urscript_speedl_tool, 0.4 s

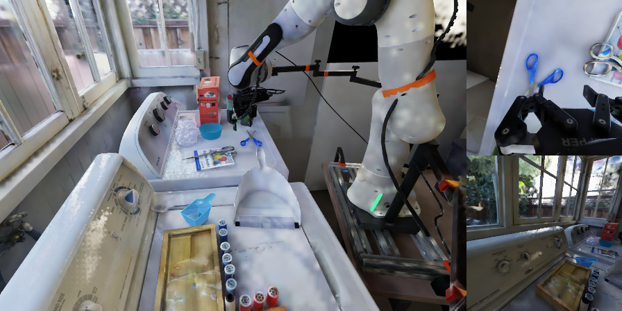R 43 469 973, 4 100 0, -88 3 -47, 75. Camera 558, 0 54 84, 100 0 0

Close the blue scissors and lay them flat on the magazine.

speedl(in_tool([-0.022, -0.077, 0.027, 0.00, -0.01, 0.56]), a=5)
rq_move(36)
